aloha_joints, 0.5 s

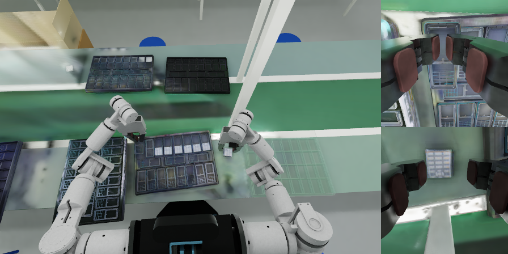R joints 153 -89 49 85 49 -128 66, 494 -280 64, 1 1 -100, 20 98 2, 74. L joints -145 -84 137 -79 -44 113 -51, 587 297 66, 1 0 -100, 0 -100 0, 31. Camera 48 -6 1288, 45 -3 -89, -5 -100 1
[-2.538, -1.469, 2.388, -1.379, -0.774, 1.976, -0.885, 0.31, 2.671, -1.552, 0.861, 1.487, 0.854, -2.240, 1.152, 0.74]

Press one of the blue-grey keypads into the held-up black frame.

[-2.538, -1.469, 2.388, -1.379, -0.774, 1.976, -0.885, 0.61, 2.673, -1.418, 0.699, 1.540, 1.004, -2.104, 1.239, 0.74]
